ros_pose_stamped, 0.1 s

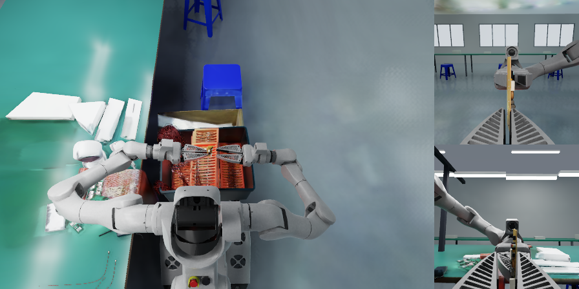R 343 -75 161, -1 98 19, 100 1 0, 24. L 357 -10 126, 0 -99 -11, -100 0 0, 6. Camera -178 -40 1203, 48 -2 -88, -2 -100 2
right_pose: {position: {x: 0.3430, y: -0.0753, z: 0.1607}, orientation: {x: -0.447, y: -0.451, z: -0.543, w: 0.549}}
right_gripper: {position: 0.0241}
left_pose: {position: {x: 0.3574, y: -0.0096, z: 0.1262}, orientation: {x: 0.526, y: -0.527, z: 0.474, w: 0.470}}
left_gripper: {position: 0.0062}

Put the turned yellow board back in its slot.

right_pose: {position: {x: 0.3443, y: -0.0762, z: 0.1626}, orientation: {x: -0.448, y: -0.448, z: -0.545, w: 0.549}}
right_gripper: {position: 0.0257}
left_pose: {position: {x: 0.3439, y: -0.0127, z: 0.1341}, orientation: {x: 0.507, y: -0.502, z: 0.495, w: 0.496}}
left_gripper: {position: 0.0000}
